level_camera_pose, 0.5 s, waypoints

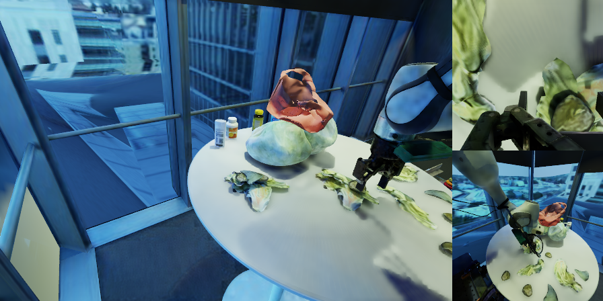R 450 391 518, 1 100 -3, -98 0 -22, 76. Camera 444, 2 48 88, 100 -5 0
R612598379501600497402500478076

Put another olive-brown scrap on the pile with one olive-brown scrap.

R625595359500600500400500498075
